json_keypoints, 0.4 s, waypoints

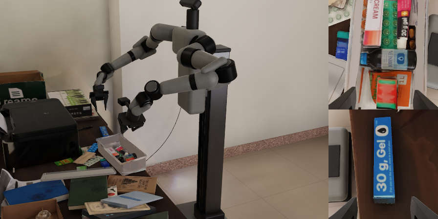R 450 -247 122, 3 65 -76, 100 -4 0, 45. L 420 226 183, 12 -52 -85, -98 -22 0, 48. Base. Camera 777 1715 832, -31 -89 -34, -94 33 0
{"right": {"points": [446.5, -325.2, 212.7, 417.5, -245.4, 121.9, 482.4, -248.3, 121.8]}, "left": {"points": [406.1, 288.5, 284.0, 387.3, 218.6, 182.5, 453.4, 233.6, 182.6]}, "base": [0.0, 0.0, 0.000]}

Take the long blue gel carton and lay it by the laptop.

{"right": {"points": [448.7, -325.2, 215.6, 419.0, -245.4, 124.9, 485.1, -248.3, 124.8]}, "left": {"points": [405.0, 288.9, 283.5, 386.7, 218.5, 182.1, 453.3, 233.8, 182.5]}}
